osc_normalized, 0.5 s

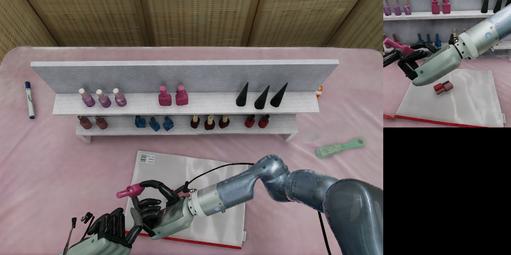R 318 99 193, 72 64 -24, -64 50 -58, 29, tips -29 94 115, -47 123 134, -43 80 86, -55 81 70, -70 83 57. L 274 116 222, 77 -35 -54, -3 -86 51, 25, tips 5 94 116, 22 120 139, 25 80 89, 38 82 73, 54 83 61. Camera 222 -27 857, 36 1 -93, 2 -100 0

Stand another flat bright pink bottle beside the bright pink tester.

[0.000, -0.001, -0.003, 0.000, 0.000, 0.000, 1.00, 0.000, 0.000, 0.000, 0.000, 0.000, 0.000, 0.000, 0.000, 0.000, 0.000, 0.000, 0.000, 0.000, 0.000, 0.000, 0.179, 0.036, 0.050, 0.020, 0.032, -0.020, 0.36, 0.000, 0.000, 0.000, 0.000, 0.000, 0.000, 0.000, 0.000, 0.000, 0.000, 0.000, 0.000, 0.000, 0.000, 0.000]
